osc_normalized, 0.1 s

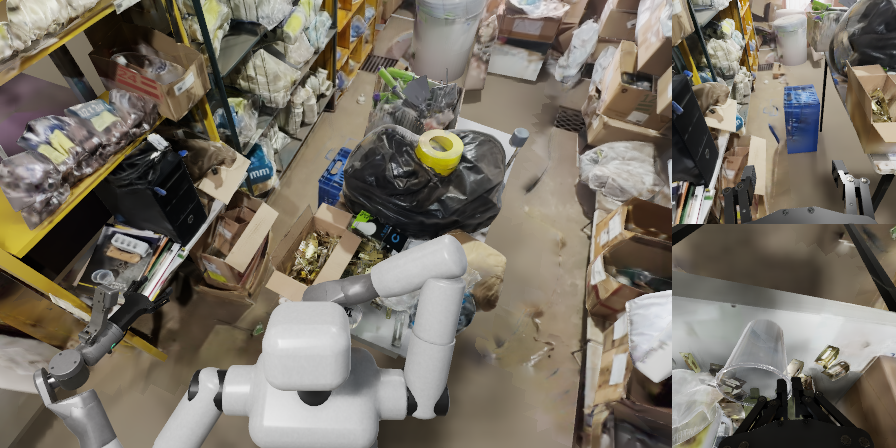R 273 -57 75, 25 -18 -95, 22 97 -13, 5. L 255 435 282, 89 -37 -25, -38 -92 -1, 72. Camera -138 -31 1199, 55 0 -84, 2 -100 2

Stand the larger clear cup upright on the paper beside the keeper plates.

[0.000, 0.000, 0.000, 0.000, 0.000, 0.000, 0.94, 0.000, 0.000, 0.000, 0.000, 0.000, 0.000, -1.00]
